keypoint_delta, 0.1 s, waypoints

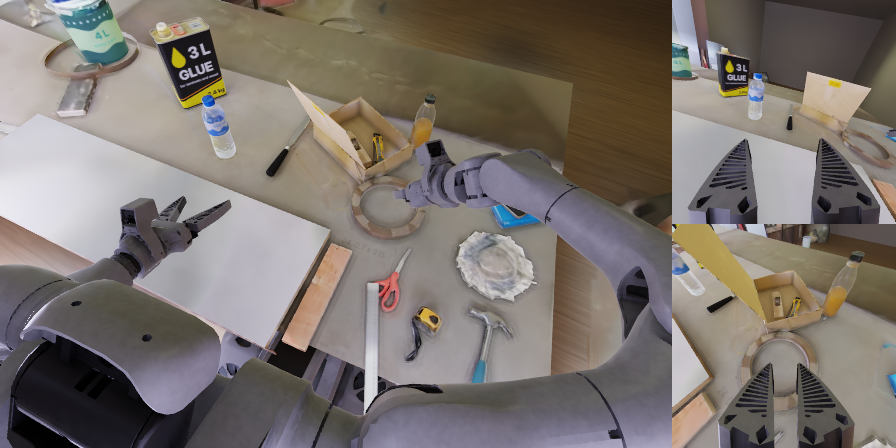R 182 720 578, -19 81 56, 96 3 29, 43. L -313 692 521, 32 37 87, 94 -22 -25, 119. Camera 836, 0 83 56, 100 -1 0

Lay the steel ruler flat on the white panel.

R500499465497500499506501501 L489500511498504501496495501
